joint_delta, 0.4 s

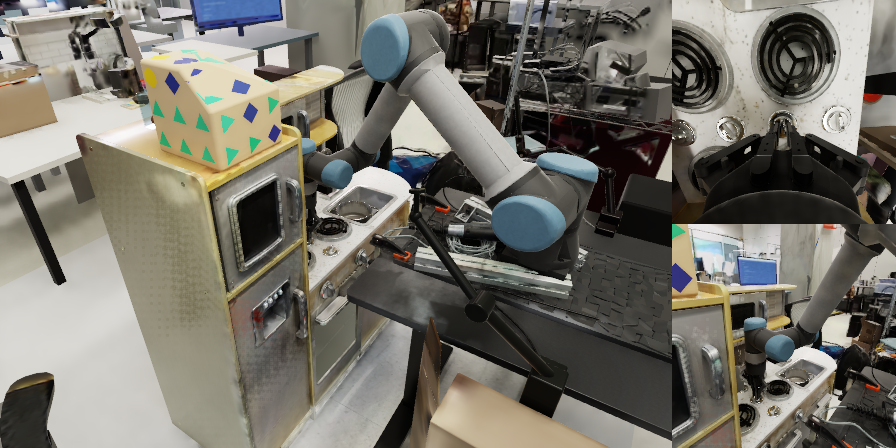R joints -187 -37 98 -151 -90 87, 642 62 97, 0 0 -100, -100 6 0, 12. Camera -86 940 869, 48 -69 -54, -82 -57 0

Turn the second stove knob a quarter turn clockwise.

R498499502499500499518
